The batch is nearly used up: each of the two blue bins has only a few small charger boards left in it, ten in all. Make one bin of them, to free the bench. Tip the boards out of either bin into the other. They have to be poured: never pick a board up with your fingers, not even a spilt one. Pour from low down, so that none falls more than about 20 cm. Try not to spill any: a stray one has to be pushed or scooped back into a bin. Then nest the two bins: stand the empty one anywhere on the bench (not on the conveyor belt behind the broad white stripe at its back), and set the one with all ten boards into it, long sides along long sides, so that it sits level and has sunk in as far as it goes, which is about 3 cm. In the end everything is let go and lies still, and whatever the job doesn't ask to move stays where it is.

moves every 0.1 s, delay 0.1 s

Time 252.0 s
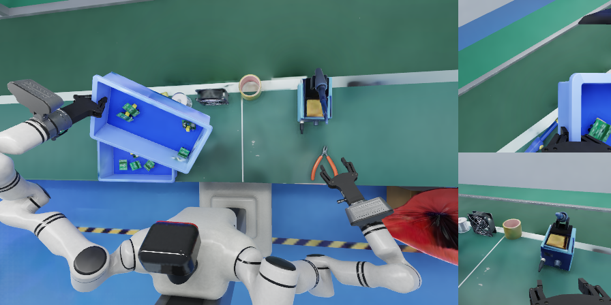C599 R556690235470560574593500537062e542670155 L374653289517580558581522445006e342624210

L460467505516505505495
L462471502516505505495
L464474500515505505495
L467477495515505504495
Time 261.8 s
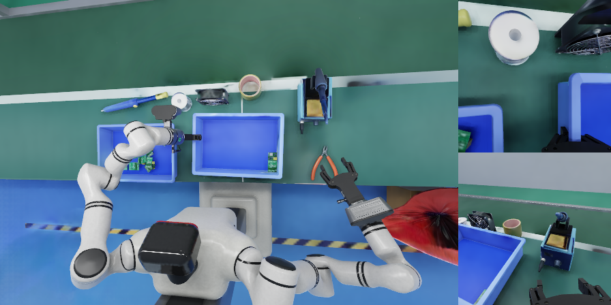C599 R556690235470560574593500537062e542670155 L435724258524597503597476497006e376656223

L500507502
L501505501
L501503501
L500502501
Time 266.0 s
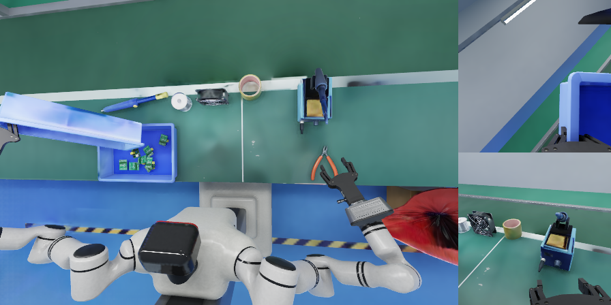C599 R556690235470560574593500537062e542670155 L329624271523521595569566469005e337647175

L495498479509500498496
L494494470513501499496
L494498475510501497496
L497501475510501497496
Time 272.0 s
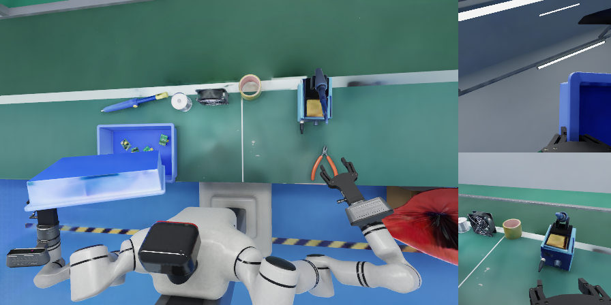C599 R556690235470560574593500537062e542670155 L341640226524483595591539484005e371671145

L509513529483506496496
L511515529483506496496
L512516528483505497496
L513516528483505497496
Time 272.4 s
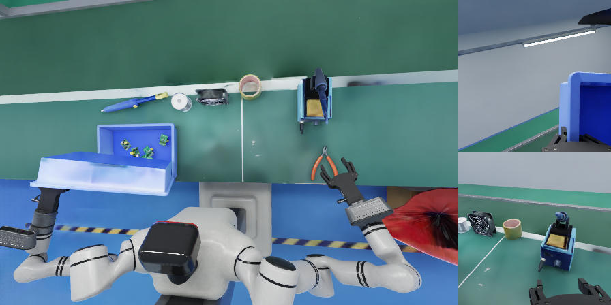C599 R556690235470560574593500537062e542670155 L347647238533505594591526467005e364667144

L507509517490503499496
L508510517490502499496
L513516522486503497496
L510510517491503499496
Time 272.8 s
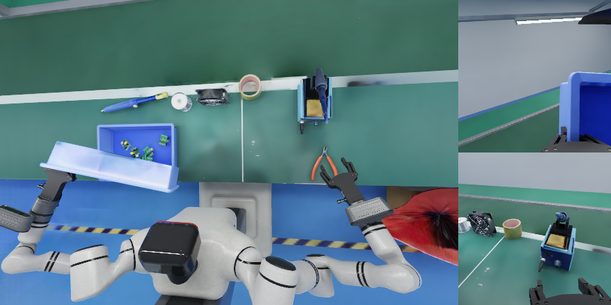C599 R556690235470560574593500537062e542670155 L353653246539522589589515457005e357663146

L509510516490502500496
L515516521485502498496
L512511516490502500496
L511510516491501500496e486494515
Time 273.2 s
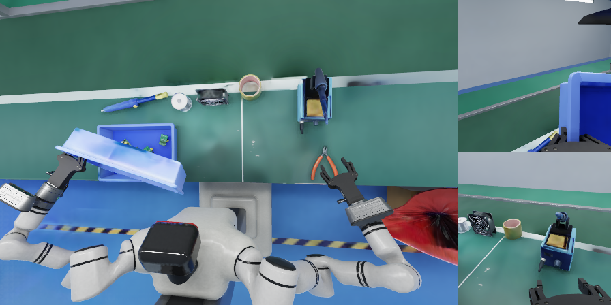C599 R556690235470560574593500537062e542670155 L358658252543535583588506452005e350659150

L517517519486502498496
L515511515491503500496
L513510514491501500496
L519516517486500498496
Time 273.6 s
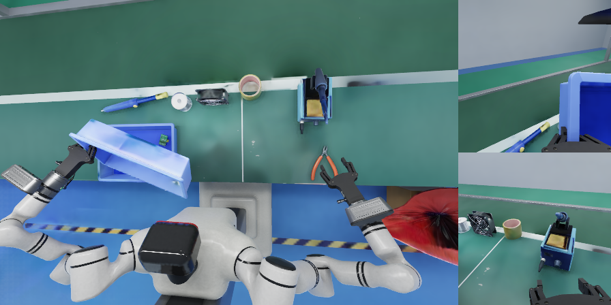C599 R556690235470560574593500537062e542670155 L365665257546548575587494450005e345655156

L515510514491501500496
L515509513491501501496
L522515514486500500496
L518509512492501501496
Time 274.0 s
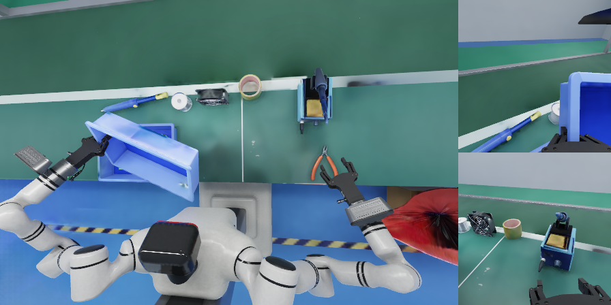C599 R556690235470560574593500537062e542670155 L374672261548561563586482452005e340651165

L516508512492500501496
L523515512487499500496
L519508511491501501496
L519509509491500501496
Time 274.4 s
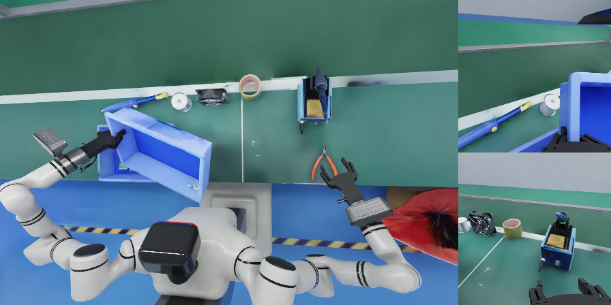C599 R556690235470560574593500537062e542670155 L382677265549569553585475454005e337647177

L524515508488498501496e502495537
L522510506491500502496e504497532
L523510506491499502496
L528515505488498502496
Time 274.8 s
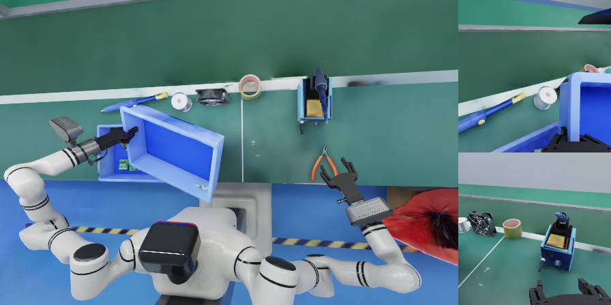C599 R556690235470560574593500537062e542670155 L391683266546578541587468462005e338644189

L525510506491499502496
L525509505492499502496
L529514502489498502496
L529512501490498502496
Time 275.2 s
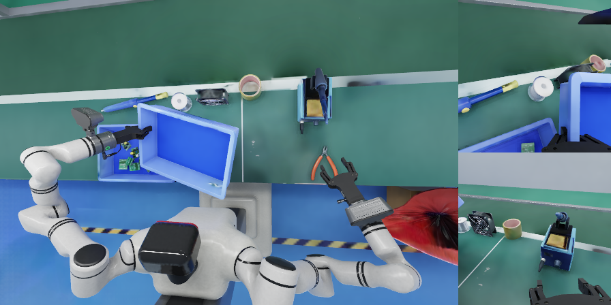C599 R556690235470560574593500537062e542670155 L402690266543586528589465471005e342642203

L530511501491497503496
L531514499491497504496
L533514498491498503496
L532516497491497504496
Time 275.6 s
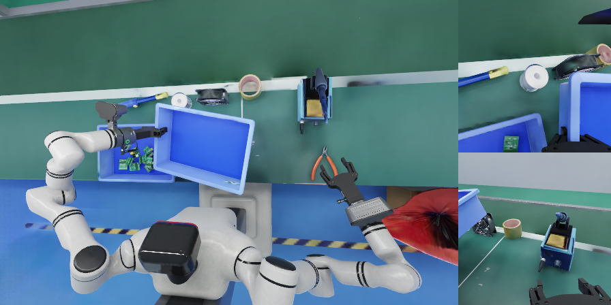C599 R556690235470560574593500537062e542670155 L414696265537591517592466481005e351641215

L531517495492497505496
L532517494492498504496
L520510498496499502496
L519512497497499502496
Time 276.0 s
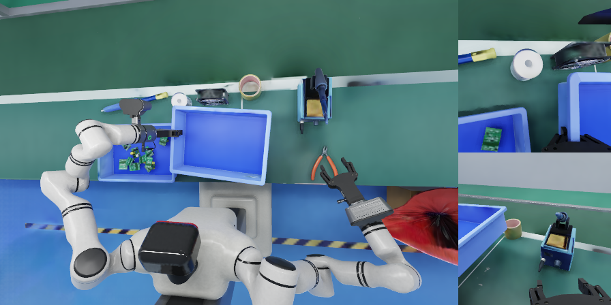C599 R556690235470560574593500537062e542670155 L424702262532595508594469488005e362642224

L521520494495496504496
L528524491493497505496
L522526494496499503496
L514526497499500502496
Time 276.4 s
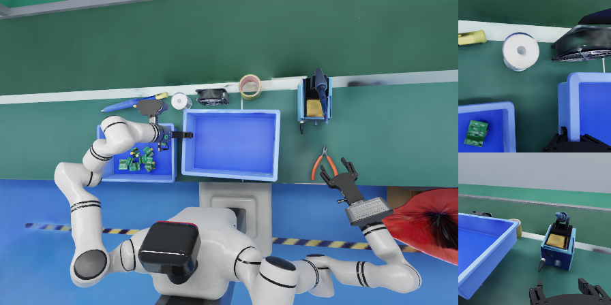C599 R556690235470560574593500537062e542670155 L432712259525597501597475495005e370645227

L509524499499499501496
L508519501
L507513501
L504511502
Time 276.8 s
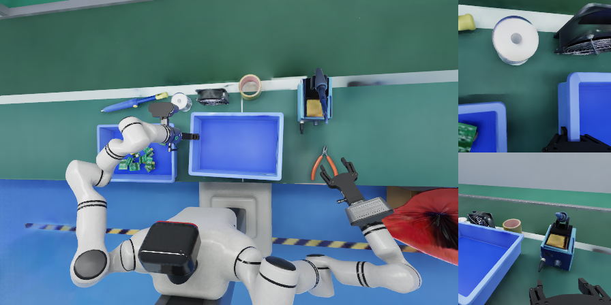C599 R556690235470560574593500537062e542670155 L434720258524597500597476497005e374648227

L503510503
L502509503
L503507502
L502506503
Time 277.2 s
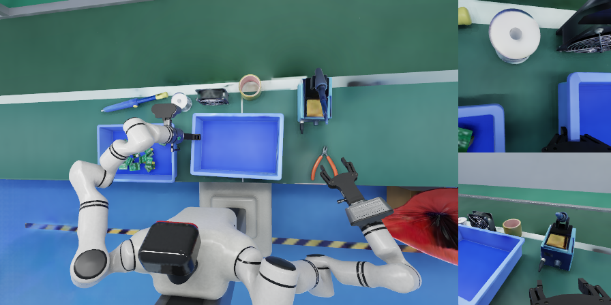C599 R556690235470560574593500537062e542670155 L434724258524597500597476497005e374650226

L502506503
L502506503
L503506502
L502503503
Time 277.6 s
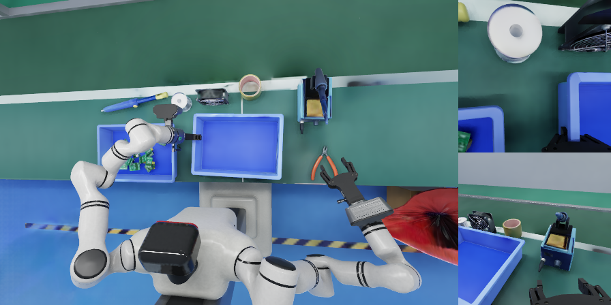C599 R556690235470560574593500537062e542670155 L434726258524597500597476497005e374651226

L502502503
L501501502
L501501502
L501501502
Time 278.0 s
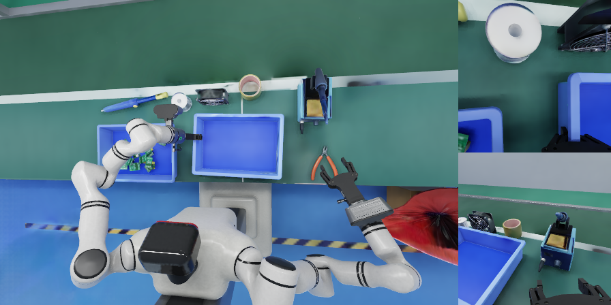C599 R556690235470560574593500537062e542670155 L435726258524597500597476497006e375652226

L501501502
L501500502
hold
hold
L500500501500500500531
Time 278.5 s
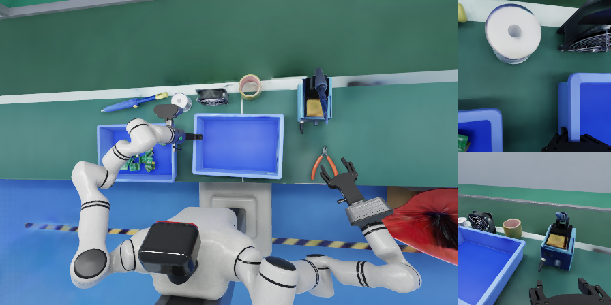C599 R556690235470560574593500537062e542670155 L435726258524597500597476496006e375652226

L500500501500500500531
L500500500500500501524
L500500500500500501506
hold
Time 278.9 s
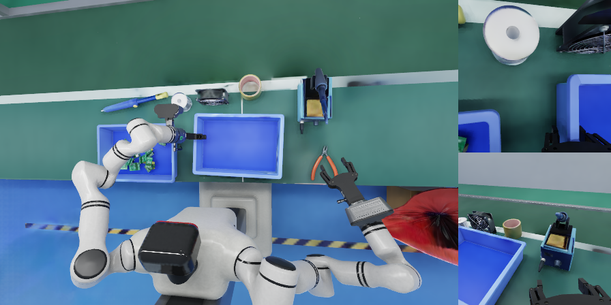C599 R556690235470560574593500537062e542670155 L435726259525597501597476496035e375652226

L497501499
L498501499
L496489501500499500500
L493477502501498500500
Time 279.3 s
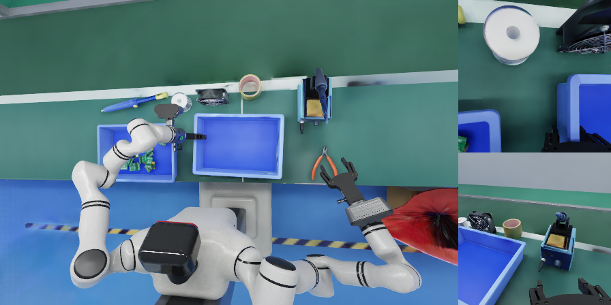C599 R556690235470560574593500537062e542670155 L435725258524597500597476497035e374650226

L489460503
L485451501
L471455502499500500500
L458464502498501501500
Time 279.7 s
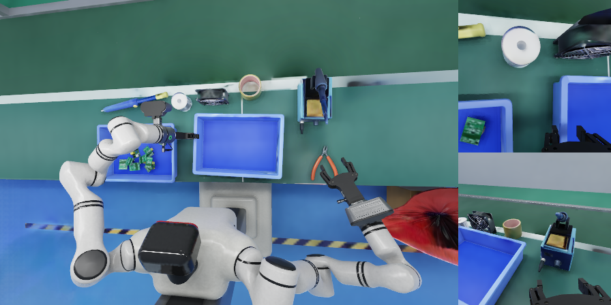C599 R556690235470560574593500537062e542670155 L429708259525597501597475497035e369644227

L455478501
L461486501499499501500
L463491499498500500500
L477494500
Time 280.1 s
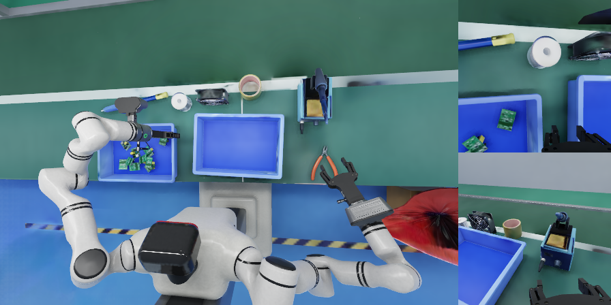C599 R556690235470560574593500537062e542670155 L412701259524597498597476497035e360638225

L476497498
L471496497498500500500
L462496498
L477497499
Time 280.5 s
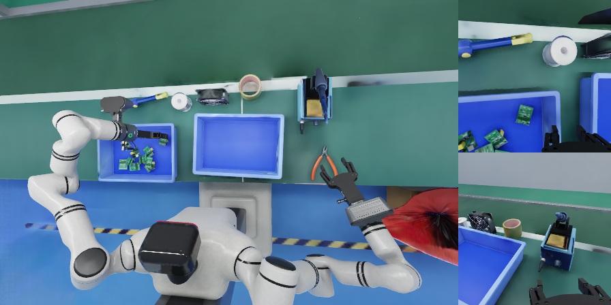C599 R556690235470560574593500537062e542670155 L401699258524597496597476497035e354636221

L476498497
L470498496499501500500
L462498496
L477498497
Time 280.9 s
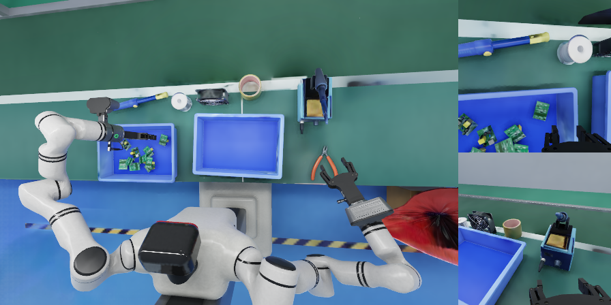C599 R556690235470560574593500537062e542670155 L389699257523597495597477497035e349634217

L477499496
L471499495499500499500
L463499493
L477499495
